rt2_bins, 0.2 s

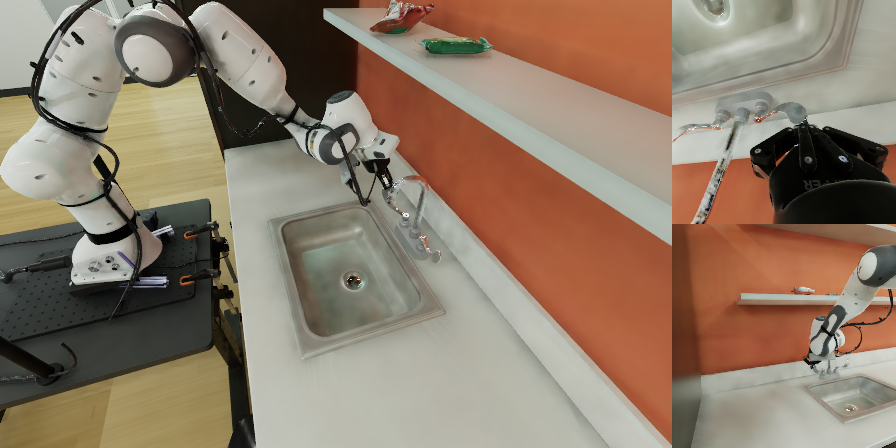R 777 -54 203, 47 -11 -88, 22 98 0, 0. Camera 383 -715 778, 21 69 -69, 95 -31 -1

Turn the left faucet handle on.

0 109 117 128 129 128 122 255
